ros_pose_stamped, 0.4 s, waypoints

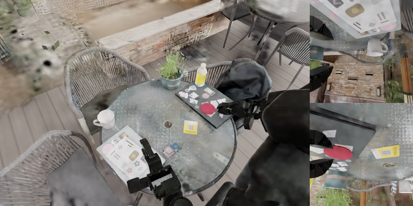R 354 -251 70, 81 30 -50, 47 17 87, 22. L 439 250 162, 91 -30 -28, 26 -9 96, 55. Camera 110 482 943, 47 -43 -77, -68 -74 0
right_pose: {position: {x: 0.3544, y: -0.2508, z: 0.0695}, orientation: {x: 0.496, y: 0.709, z: 0.410, w: 0.287}}
right_gripper: {position: 0.0219}
left_pose: {position: {x: 0.4387, y: 0.2501, z: 0.1619}, orientation: {x: 0.648, y: 0.468, z: 0.353, w: 0.486}}
left_gripper: {position: 0.0550}

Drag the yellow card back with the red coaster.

right_pose: {position: {x: 0.3477, y: -0.2581, z: 0.1245}, orientation: {x: 0.475, y: 0.678, z: 0.461, w: 0.320}}
right_gripper: {position: 0.0516}
left_pose: {position: {x: 0.4385, y: 0.2501, z: 0.1625}, orientation: {x: 0.648, y: 0.469, z: 0.354, w: 0.486}}
left_gripper: {position: 0.0552}
